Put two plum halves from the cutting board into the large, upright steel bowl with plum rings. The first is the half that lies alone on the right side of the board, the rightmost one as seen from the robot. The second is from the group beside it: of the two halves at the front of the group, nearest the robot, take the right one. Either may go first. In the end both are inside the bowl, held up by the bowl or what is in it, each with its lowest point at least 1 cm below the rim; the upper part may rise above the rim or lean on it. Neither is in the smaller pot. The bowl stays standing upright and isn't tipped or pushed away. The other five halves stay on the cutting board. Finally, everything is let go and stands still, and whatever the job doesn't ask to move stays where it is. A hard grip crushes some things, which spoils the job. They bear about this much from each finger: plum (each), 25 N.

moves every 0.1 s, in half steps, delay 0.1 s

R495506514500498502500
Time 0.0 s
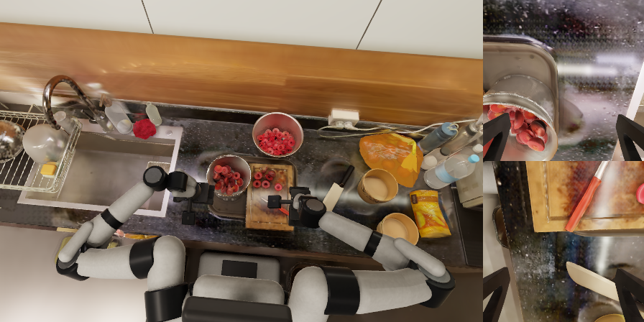C567 R549750307499600501509499600089e600663248 L461748318502600504400502508089e395693261

R488510525500494504500
R477524558499486510483
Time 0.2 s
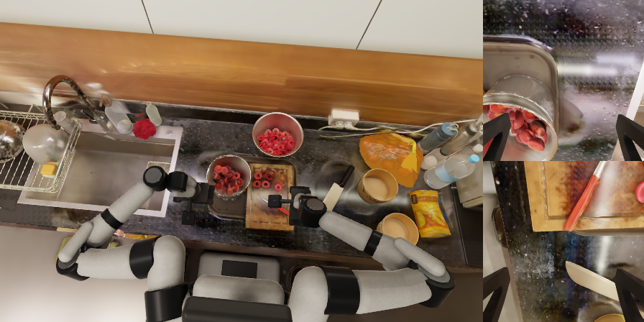C567 R550751309499600501508499600089e600664250 L461748318502600504400502508089e395693261

R463532584497478514484
R459546604498474518474e474552569
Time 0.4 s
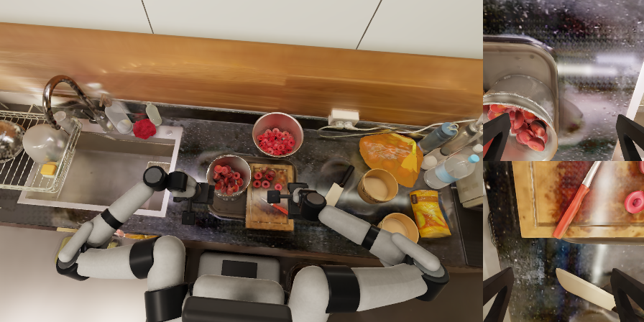C567 R548754318494600500502500600072e598668255 L461748318502600504400502508089e395693261

R451556605496468524483e468562569
R456566590498474520485
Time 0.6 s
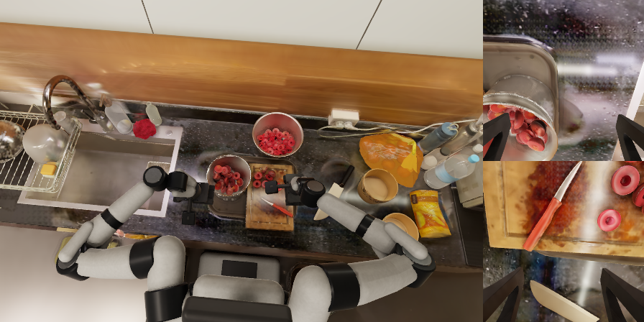C567 R545758326489599499494500600060e597672259 L461748318502600504400502508089e395693261

R460576574497480516500
R471568535497488508500
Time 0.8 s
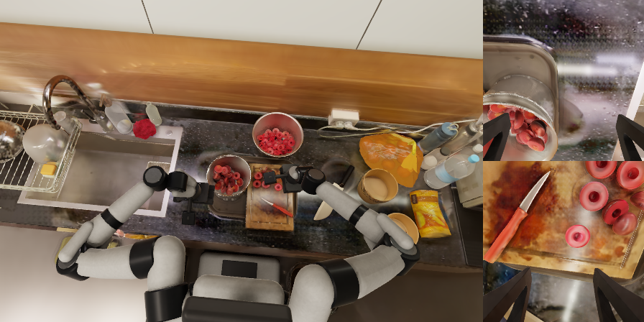C567 R542765338481598498485499599050e592680266 L461748318502600504400502508089e395693261

R479554510496494502500
R484520503
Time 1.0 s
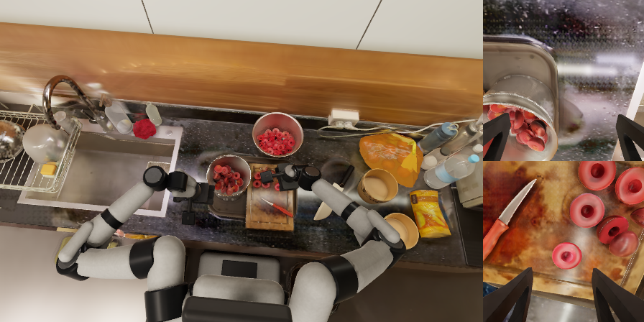C567 R539771338480598495483501599050e590685269 L461748318502600504400502508089e395693261

R498508504
R494500501
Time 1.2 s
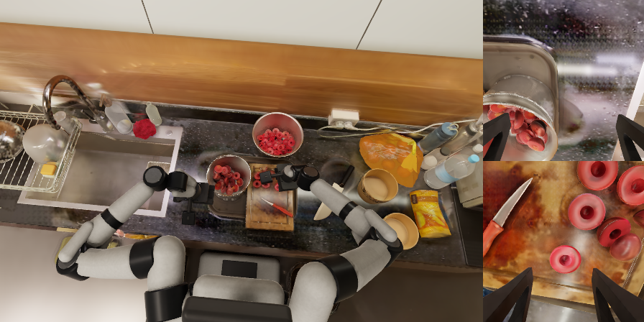C567 R540772339481598496483501599050e590685269 L461748318502600504400502508089e395693261

R494500501
R496500500
R496500500
hold
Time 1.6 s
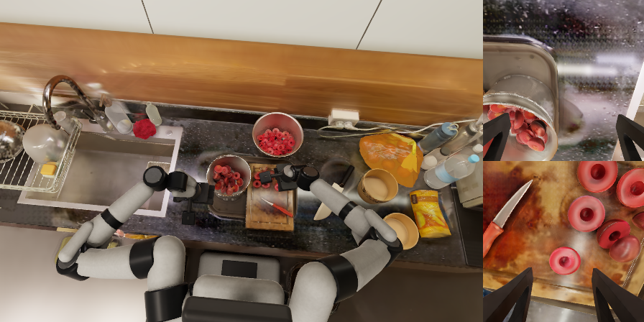C567 R539772339480598496483501598050e590686269 L461748318502600504400502508089e395693261

hold
hold
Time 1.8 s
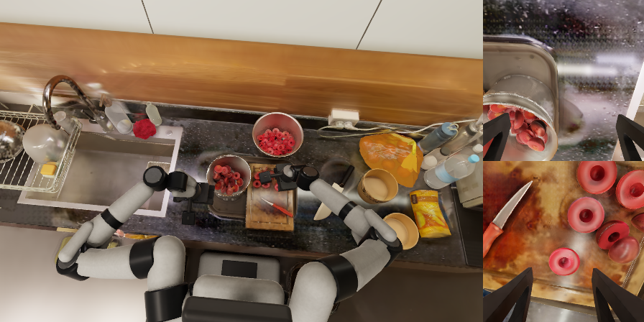C567 R539772339480598496483501598050e590686269 L461748318502600504400502508089e395693261

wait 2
R500510500
R500520498
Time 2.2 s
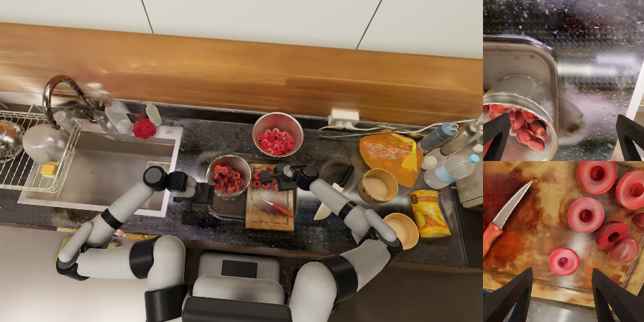C567 R539772339480598496482501598050e590686269 L461748318502600504400502508089e395693261

R500538496
R498548496
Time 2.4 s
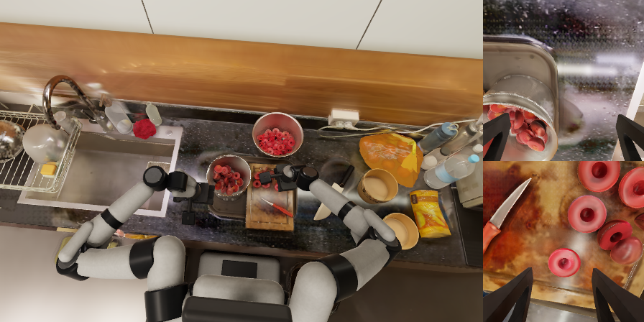C567 R539775339481598495482501598050e589688270 L461748318502600504400502508089e395693261

R496544498
R494532499
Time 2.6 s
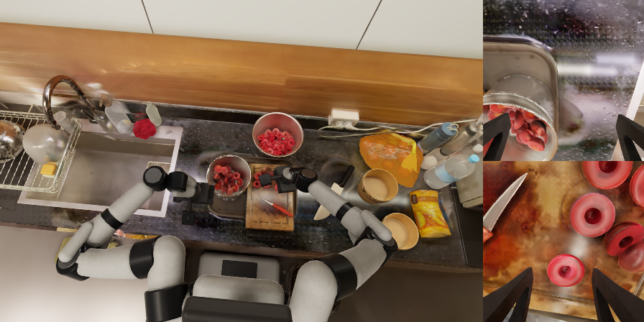C567 R540780338481598495482502598050e588690270 L461748318502600504400502508089e395693261

R496514500502500502495
R498506500502500502495
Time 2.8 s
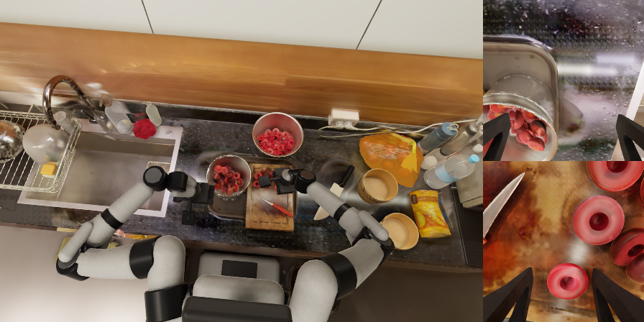C567 R539782338481598495482502598048e588691270 L461748318502600504400502508089e395693261

R500502500500502500494
R500500500500502500494
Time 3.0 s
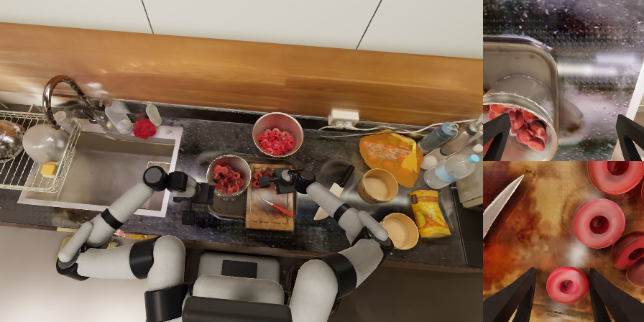C567 R539782338480598495482501598045e587691270 L461748318502600504400502508089e395693261

R500500500500500500494
R500500500500500500494
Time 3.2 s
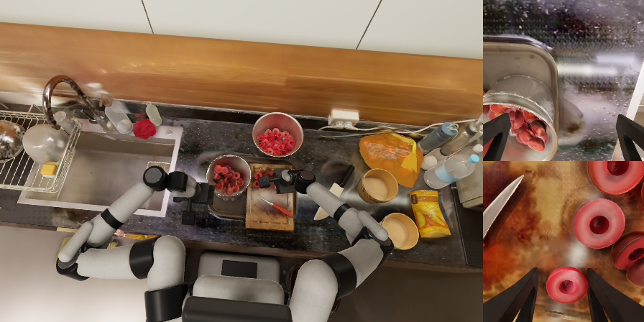C567 R539782338480598495482501598040e587691270 L461748318502600504400502508089e395693261

R500500500500502500494
R502500500500502500494
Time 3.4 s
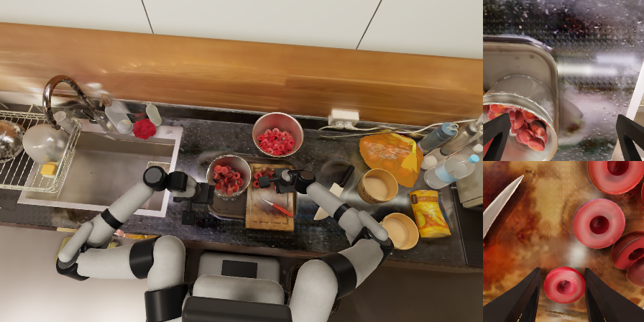C567 R539782338480598495482501598034e587691270 L461748318502600504400502508089e395693261

R500500500500500500494
R500500500500500500494
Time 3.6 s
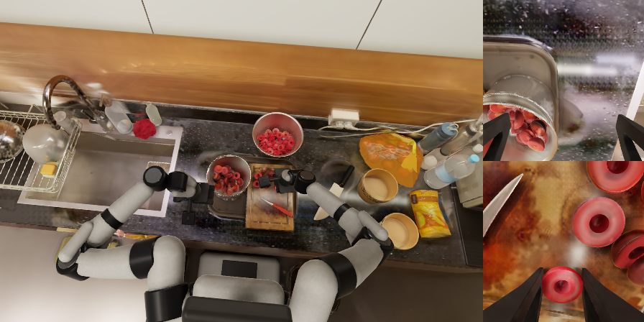C567 R539782338481598495482501598031e587691270 L461748318502600504400502508089e395693261

R498500500500500502494
R500500500500500502495
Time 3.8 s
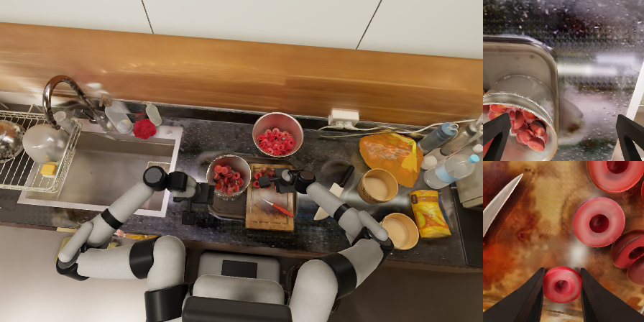C567 R539782338481598495482501598030e587691270 L461748318502600504400502508089e395693261

R500500500500500500495
R500500500500500500507
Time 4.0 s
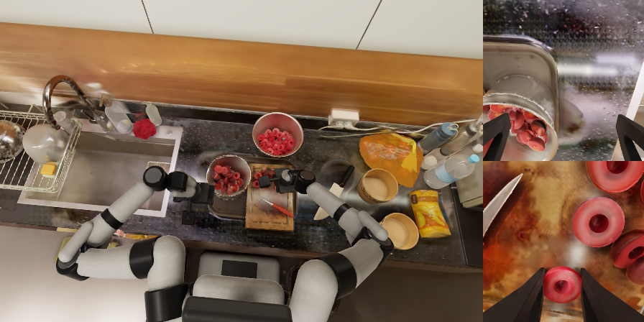C567 R539782338480598495482501598030e587691270 L461748318502600504400502508089e395693261

hold
hold
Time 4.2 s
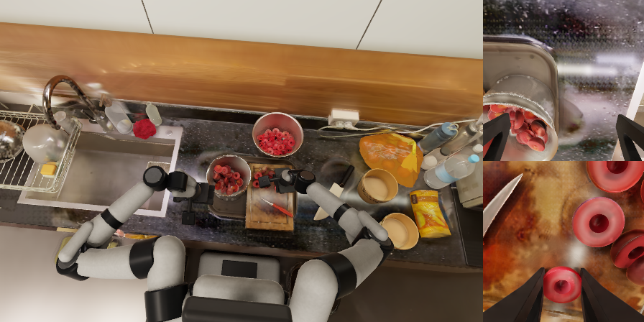C567 R539782338480598495482501598030e587691270 L461748318502600504400502508089e395693261

hold
R500488502
R500476504
R499440510
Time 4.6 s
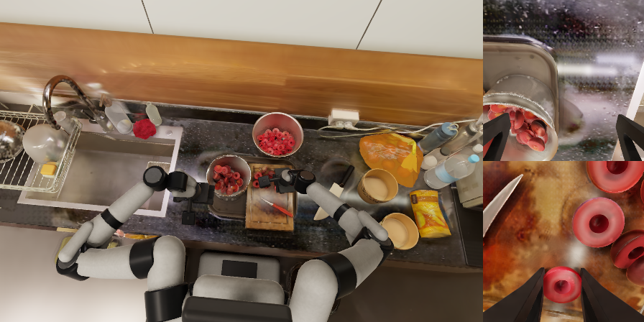C567 R538782338480598495482501598030e588691270 L461748318502600504400502508089e395693261

R504410518504500500500
R512394541510500497500
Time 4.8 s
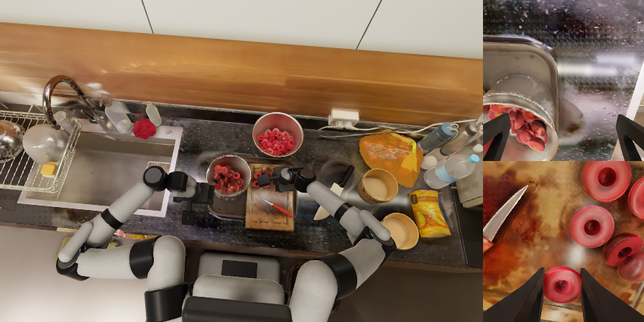C567 R537776339479598496482501598030e588688270 L461748318502600504400502508089e395693261

R515394557512500497500
R515416581514502499500
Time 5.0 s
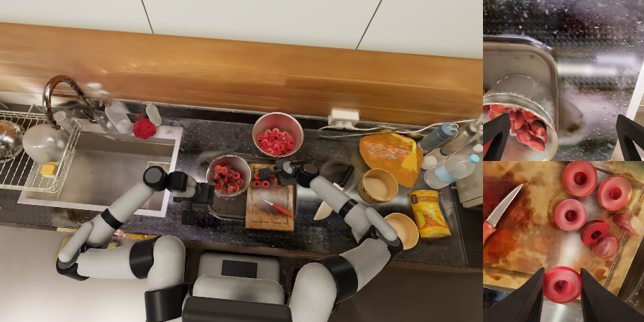C567 R538766344480598499481497598030e589684270 L461748318502600504400502508089e395693261

R515438599514500499500
R518474611514500499500
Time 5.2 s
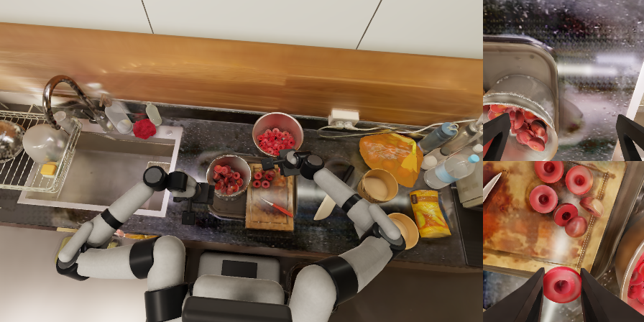C567 R541758353481598505483492598030e589681272 L461748318502600504400502508089e395693261

R506494610514498499500
R504520606512498499500
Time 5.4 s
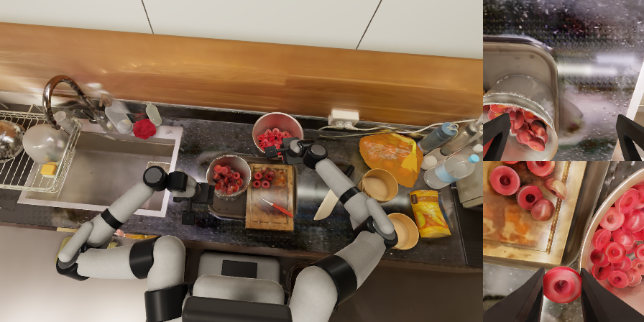C567 R545755367481598512483485597030e583683278 L461748318502600504400502508089e395693261

R501540600510498499500
R494564569
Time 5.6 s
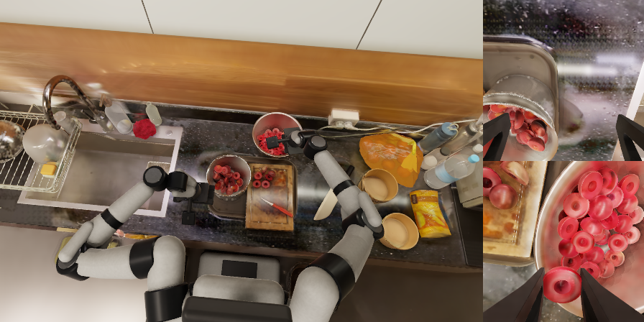C567 R547758378483597515483482597030e576687283 L461748318502600504400502508089e395693261

R486574543
R484560522
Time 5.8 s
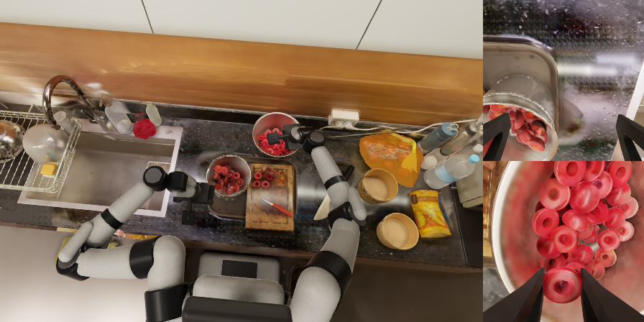C567 R547766383483597516483481597030e569690288 L461748318502600504400502508089e395693261

R487540507
R486514505
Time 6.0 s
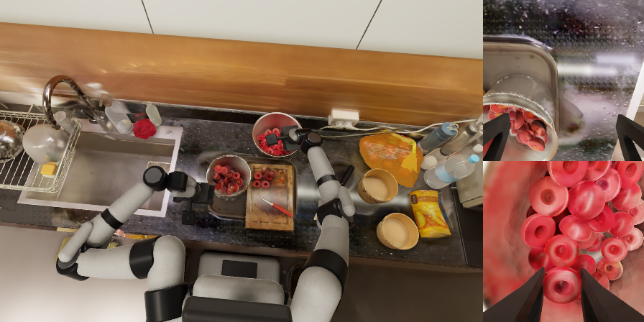C567 R547770383482597515483482597030e565691290 L461748318502600504400502508089e395693261

R496502504
R498498502
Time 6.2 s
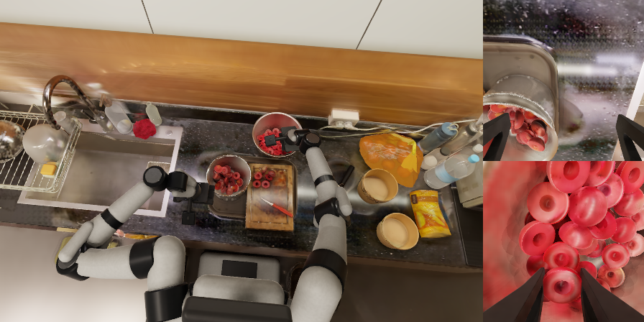C567 R546771383482597515483482597030e563692290 L461748318502600504400502508089e395693261

hold
hold
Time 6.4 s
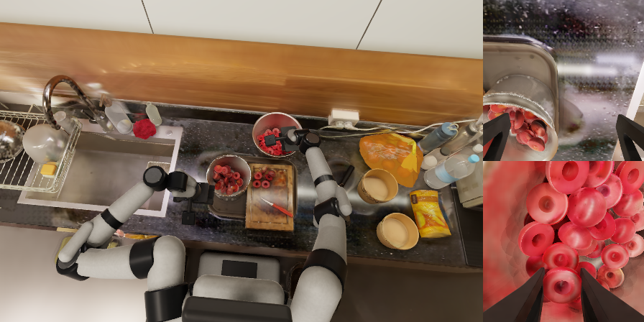C567 R546771383482597515483482597030e563692290 L461748318502600504400502508089e395693261

hold
R498498502502500500516
R500500500502500500516
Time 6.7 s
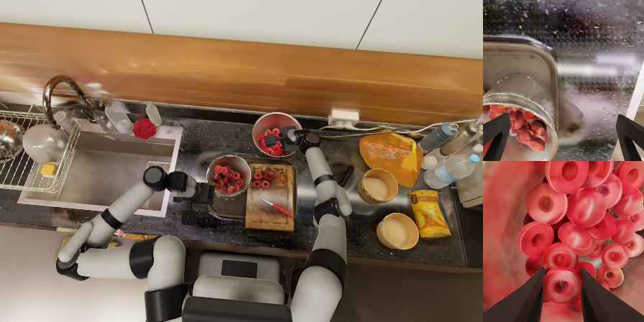C567 R546771384481597516483481597034e563692290 L461748318502600504400502508089e395693261

R498498502500500500511
hold
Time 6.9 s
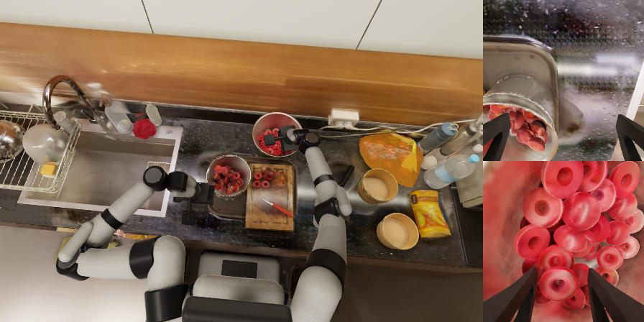C567 R545771384481597516482480596044e563692290 L461748318502600504400502508089e395693261

R502502498
hold
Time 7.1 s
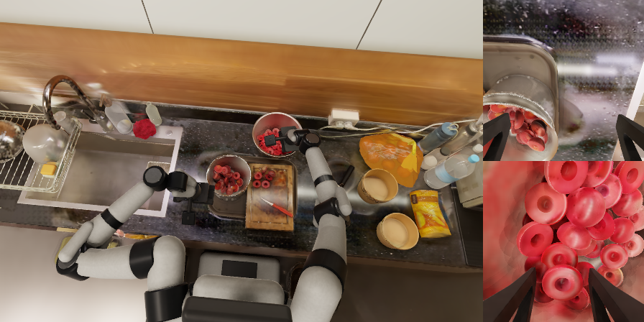C567 R546771384482597516483481597044e563692290 L461748318502600504400502508089e395693261

hold
R502486498
R504474496
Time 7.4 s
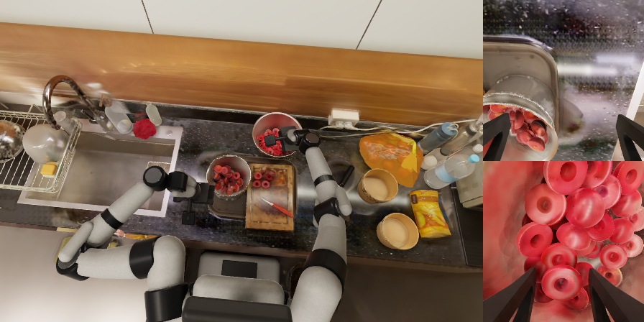C567 R545771384481597516483481597044e564692290 L461748318502600504400502508089e395693261

R502448476500498500500
R508436455498498498500
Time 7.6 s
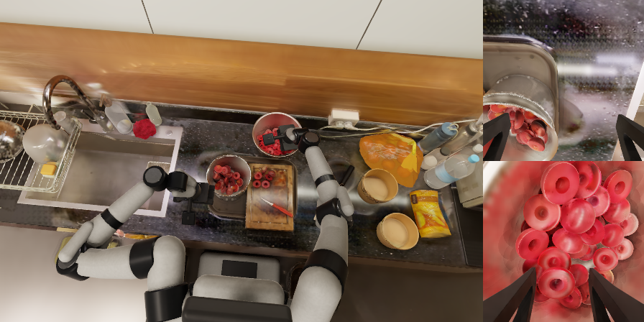C567 R543767383480597517482480596044e566691289 L461748318502600504400502508089e395693261

R493444424492486497500
R481458405486478495500
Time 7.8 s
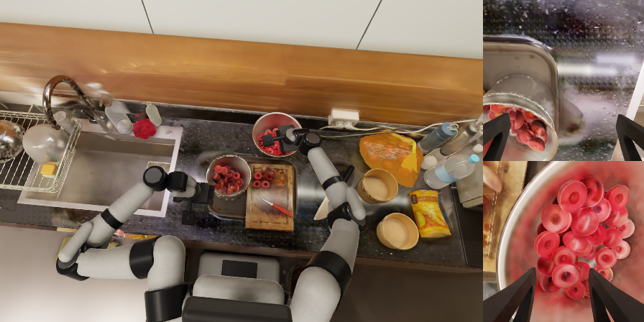C567 R542759376480597514477481595044e575687284 L461748318502600504400502508089e395693261

R460482391482472498500
R456498390480468498500
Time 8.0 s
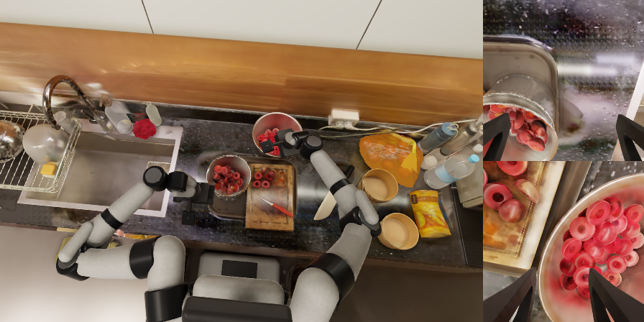C567 R538757368480598509469486594044e579684281 L461748318502600504400502508089e395693261

R452518394480468496500
R455530398482470496500
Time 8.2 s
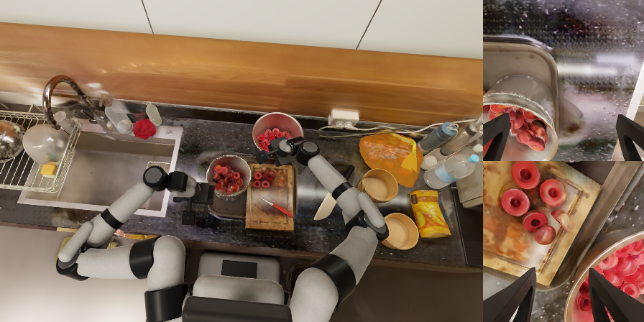C567 R532758355481598498456494590044e582682279 L461748318502600504400502508089e395693261

R463552421488480499500
R473570444492488501500
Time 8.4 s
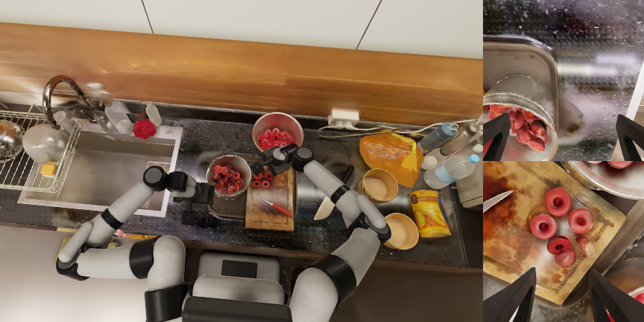C567 R526761346482598491448498586044e583683278 L461748318502600504400502508089e395693261

R491568469494496499500
R496554482
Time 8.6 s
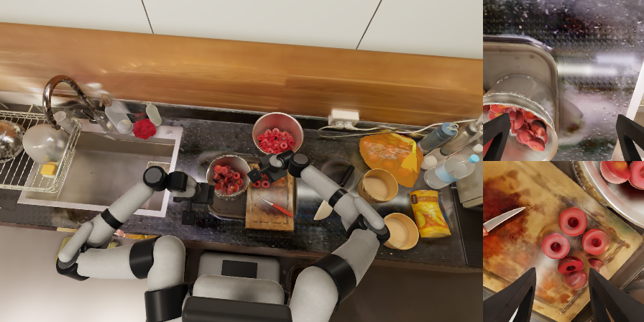C567 R527769342483598488448501585044e582686277 L461748318502600504400502508089e395693261

R494522499
R496506502
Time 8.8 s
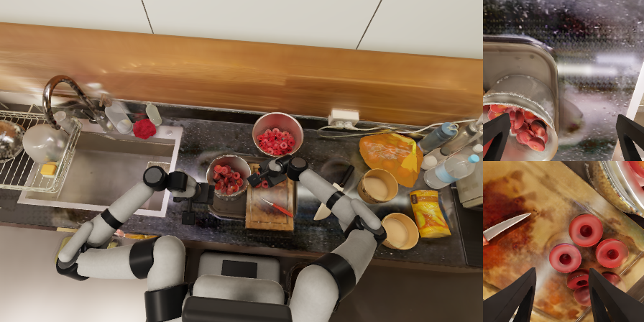C567 R526771342483598488448502585044e582687277 L461748318502600504400502508089e395693261

hold
hold
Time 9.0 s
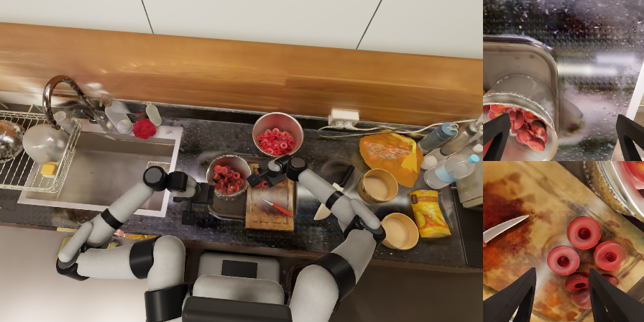C567 R526772342483598488447501585044e582688277 L461748318502600504400502508089e395693261

hold
hold
hold
